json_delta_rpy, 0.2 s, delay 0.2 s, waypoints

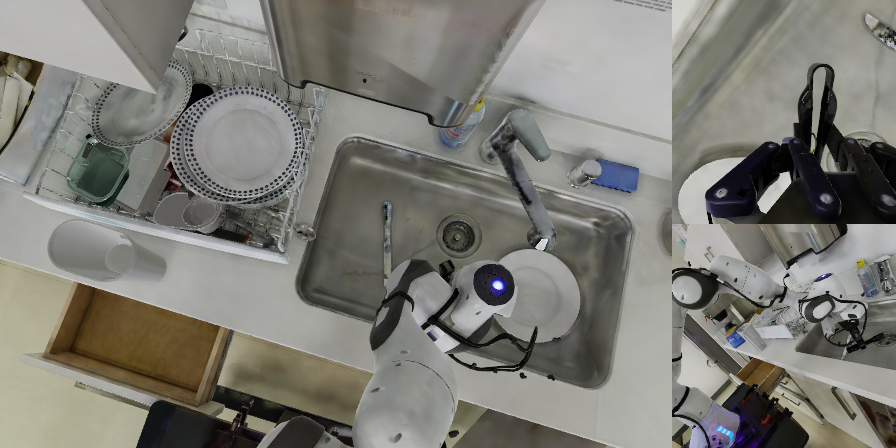R 609 -288 -32, 4 -1 -100, 75 66 2, 30. Camera 465 -50 1077, 20 6 -98, 28 -96 0

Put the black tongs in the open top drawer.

{"arm": {"position": {"x": -28.1, "y": 5.3, "z": 56.0}, "rotation": {"roll": 0.6, "pitch": 1.9, "yaw": 1.0}, "grip": 0.00}}
